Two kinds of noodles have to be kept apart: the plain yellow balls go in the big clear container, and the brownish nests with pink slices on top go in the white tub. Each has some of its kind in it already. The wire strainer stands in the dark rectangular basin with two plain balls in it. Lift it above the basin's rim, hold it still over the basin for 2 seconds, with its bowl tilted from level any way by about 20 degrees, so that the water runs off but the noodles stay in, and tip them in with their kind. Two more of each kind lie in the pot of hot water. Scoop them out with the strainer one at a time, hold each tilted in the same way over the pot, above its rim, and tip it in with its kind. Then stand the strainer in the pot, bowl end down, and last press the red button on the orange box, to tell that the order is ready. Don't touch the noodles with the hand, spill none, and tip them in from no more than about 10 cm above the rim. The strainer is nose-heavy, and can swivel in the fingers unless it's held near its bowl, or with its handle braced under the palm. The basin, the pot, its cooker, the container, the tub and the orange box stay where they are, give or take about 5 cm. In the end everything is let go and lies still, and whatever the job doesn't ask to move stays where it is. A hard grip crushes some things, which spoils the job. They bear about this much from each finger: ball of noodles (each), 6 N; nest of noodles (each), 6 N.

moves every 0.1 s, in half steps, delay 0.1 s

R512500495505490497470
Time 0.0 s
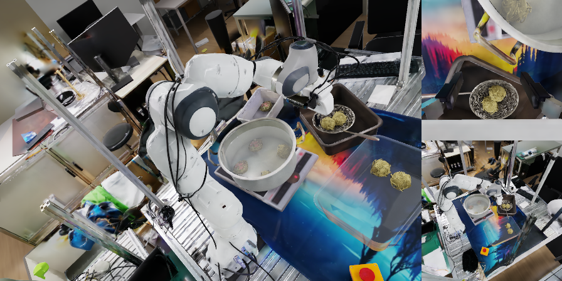C542 R526695447493600505563508423081e446584375

R525500490512482495470
R552500474525464490482
R567498465533450486500
R546498474523466489500
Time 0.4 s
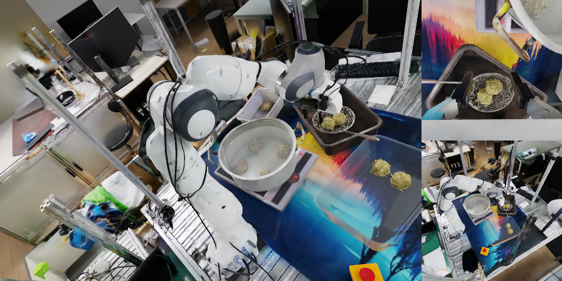C542 R535695443497598518581513443051e447584373

R540500479521468491500
R526498494517472492500
R551498478525468490500
R540500479518472492500
